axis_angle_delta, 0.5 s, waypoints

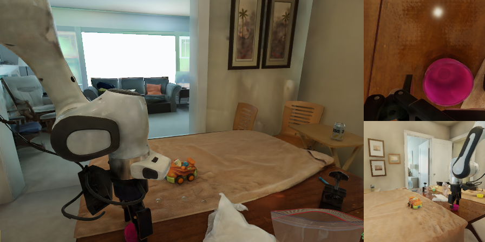R 403 -78 26, 0 0 -100, 13 99 0, 88. Camera 226 -455 420, 63 73 -27, 75 -66 0

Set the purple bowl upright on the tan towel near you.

position: 0.1 -0.1 8.0; rotation: -0.04 0.44 -0.90 0.6; gripper: 8.8
